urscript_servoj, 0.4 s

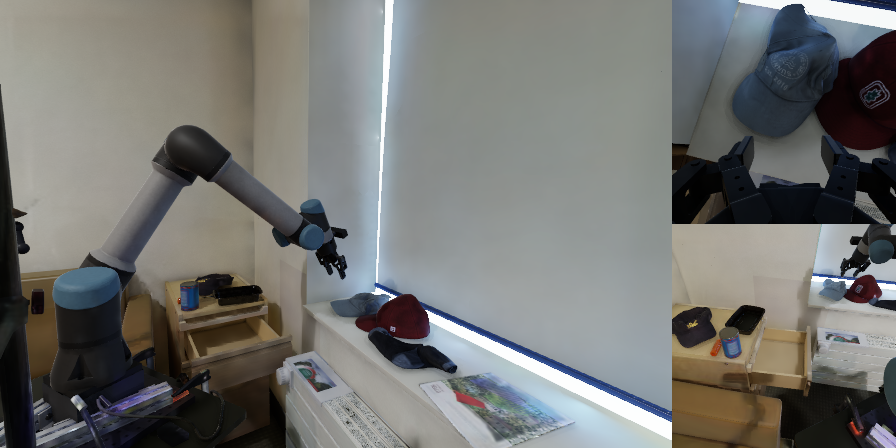R joints -214 -58 96 -154 -83 -12, 700 -268 223, 43 -14 -89, -34 -94 -2, 60. Camera -388 -806 554, 89 44 -12, 45 -89 2
servoj([-3.7283, -1.0130, 1.6747, -2.6811, -1.4477, -0.2128])
rq_move(75)

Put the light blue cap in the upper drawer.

servoj([-3.7743, -0.8204, 1.3831, -2.6265, -1.4038, -0.3056])
